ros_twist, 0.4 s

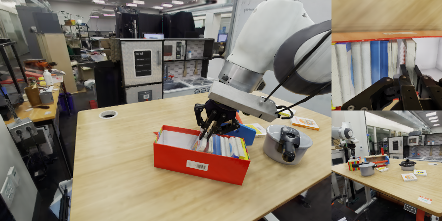R 521 339 116, 20 22 -96, 67 68 30, 13. Camera 249 639 392, 77 -46 -45, -51 -86 2

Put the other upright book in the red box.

twist: {linear: {x: 0.002, y: 0.003, z: 0.000}, angular: {x: 0.00, y: -0.01, z: -0.01}}
gripper: {position: 0.028}
